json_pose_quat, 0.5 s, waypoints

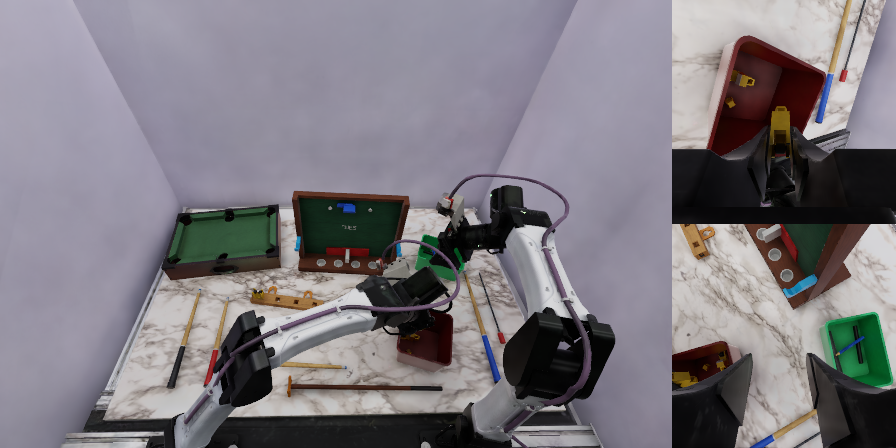R 383 -278 224, 43 66 -62, 84 -55 0, 57. L 230 -222 144, 41 -44 -80, 10 -85 52, 16. Camera -96 -5 840, 68 -2 -73, -2 -100 1
{"right": {"position": [0.383, -0.278, 0.224], "rotation": [0.207, -0.792, -0.428, -0.383], "gripper": 0.057}, "left": {"position": [0.230, -0.222, 0.144], "rotation": [0.255, 0.943, 0.105, 0.189], "gripper": 0.016}}

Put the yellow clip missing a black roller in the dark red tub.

{"right": {"gripper": 0.058}, "left": {"position": [0.234, -0.249, 0.128], "rotation": [0.293, 0.927, 0.106, 0.210], "gripper": 0.000}}
